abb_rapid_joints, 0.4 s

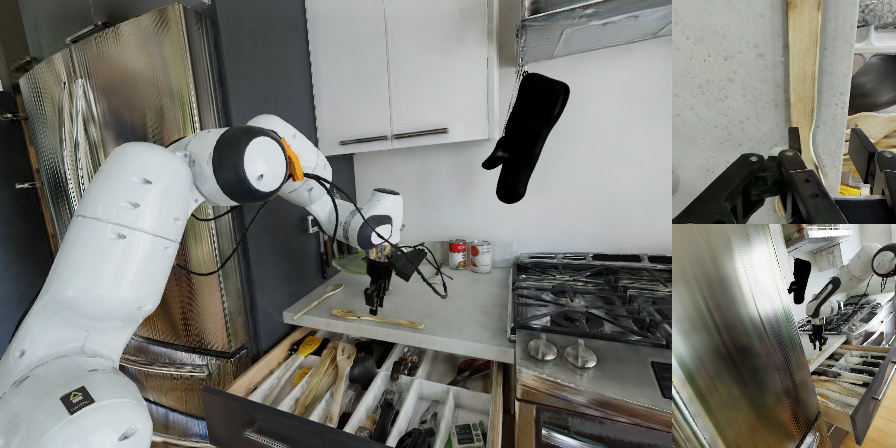R joints -12 28 2 -97 15 131 -107, 694 -85 51, 15 19 -97, -99 8 -14, 37. Camera -137 -413 454, 87 46 -17, 45 -89 -9
MoveAbsJ [-12.4,27.7,2.2,-97.2,14.6,131.4,-106.7], vmax, fine, tool0;
g_MoveTo 36.7;

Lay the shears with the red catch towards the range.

MoveAbsJ [-10.4,12.3,0.0,-117.2,14.4,137.1,-88.9], vmax, fine, tool0;
g_MoveTo 47.2;
